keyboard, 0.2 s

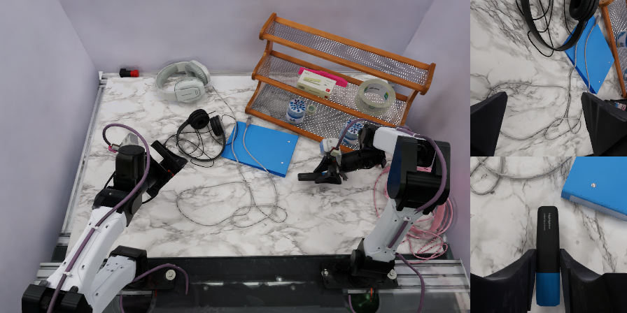R 255 906 452, -86 51 -2, -3 -1 100, 26. L -180 822 429, 23 60 77, 68 -66 31, 89. Camera 961, 0 87 50, 100 0 0

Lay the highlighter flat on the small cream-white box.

R> r18 w21 i3 e6 l2 x16
